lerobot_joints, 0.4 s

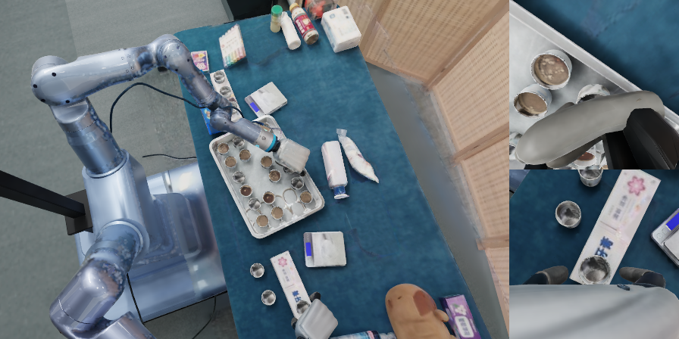R joints 31 -68 -12 -52 -107 64 42, 387 -403 81, -18 29 -94, 85 53 0, 63, tips -13 90 123, -25 143 142, -31 77 83, -45 60 77, -63 68 61. L joints -80 -96 -4 -65 37 28 40, 495 18 47, -12 -12 -99, 72 -70 -1, 40, tips 13 93 120, 28 129 139, 32 74 89, 50 64 80, 65 80 68. Camera 286 -269 1062, 9 29 -95, 95 -30 0
{"right_j1.pos": 30.7, "right_j2.pos": -68.2, "right_j3.pos": -11.8, "right_j4.pos": -51.6, "right_j5.pos": -107.0, "right_j6.pos": 64.0, "right_j7.pos": 42.2, "right_grip.pos": 61, "right_thumb_x.pos": -13.4, "right_thumb_y.pos": 89.8, "right_thumb_z.pos": 123.1, "right_index_x.pos": -24.9, "right_index_y.pos": 143.3, "right_index_z.pos": 141.6, "right_middle_x.pos": -31.2, "right_middle_y.pos": 76.7, "right_middle_z.pos": 83.1, "right_ring_x.pos": -45.0, "right_ring_y.pos": 60.3, "right_ring_z.pos": 77.1, "right_little_x.pos": -63.3, "right_little_y.pos": 67.7, "right_little_z.pos": 60.8, "left_j1.pos": -80.1, "left_j2.pos": -95.7, "left_j3.pos": -4.5, "left_j4.pos": -65.1, "left_j5.pos": 36.7, "left_j6.pos": 28.4, "left_j7.pos": 39.8, "left_grip.pos": 40, "left_thumb_x.pos": 13.4, "left_thumb_y.pos": 93.0, "left_thumb_z.pos": 120.0, "left_index_x.pos": 28.4, "left_index_y.pos": 129.2, "left_index_z.pos": 139.1, "left_middle_x.pos": 32.2, "left_middle_y.pos": 73.9, "left_middle_z.pos": 88.6, "left_ring_x.pos": 49.9, "left_ring_y.pos": 64.0, "left_ring_z.pos": 79.9, "left_little_x.pos": 64.9, "left_little_y.pos": 80.4, "left_little_z.pos": 68.3}

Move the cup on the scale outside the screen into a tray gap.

{"right_j1.pos": 30.0, "right_j2.pos": -71.2, "right_j3.pos": -11.9, "right_j4.pos": -48.0, "right_j5.pos": -107.0, "right_j6.pos": 64.4, "right_j7.pos": 42.7, "right_grip.pos": 63, "right_thumb_x.pos": -13.3, "right_thumb_y.pos": 90.4, "right_thumb_z.pos": 122.6, "right_index_x.pos": -25.0, "right_index_y.pos": 142.5, "right_index_z.pos": 141.6, "right_middle_x.pos": -31.2, "right_middle_y.pos": 76.7, "right_middle_z.pos": 83.1, "right_ring_x.pos": -45.0, "right_ring_y.pos": 60.3, "right_ring_z.pos": 77.1, "right_little_x.pos": -63.3, "right_little_y.pos": 67.7, "right_little_z.pos": 60.8, "left_j1.pos": -78.1, "left_j2.pos": -99.9, "left_j3.pos": -5.0, "left_j4.pos": -60.0, "left_j5.pos": 40.9, "left_j6.pos": 27.9, "left_j7.pos": 37.7, "left_grip.pos": 26, "left_thumb_x.pos": 13.4, "left_thumb_y.pos": 92.9, "left_thumb_z.pos": 120.1, "left_index_x.pos": 28.4, "left_index_y.pos": 129.1, "left_index_z.pos": 139.0, "left_middle_x.pos": 32.2, "left_middle_y.pos": 73.9, "left_middle_z.pos": 88.6, "left_ring_x.pos": 49.9, "left_ring_y.pos": 64.0, "left_ring_z.pos": 79.9, "left_little_x.pos": 64.9, "left_little_y.pos": 80.4, "left_little_z.pos": 68.3}
